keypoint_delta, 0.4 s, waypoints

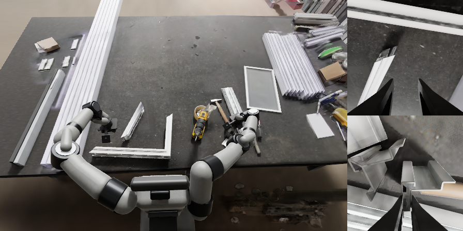R 421 1140 600, 0 100 -3, -47 3 88, 9. L -350 1005 499, -1 100 0, -99 -1 -12, 31. Camera 1194, 1 85 52, 100 -1 0

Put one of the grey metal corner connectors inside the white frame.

R474365505497501515507500499 L500500500495500499504500501
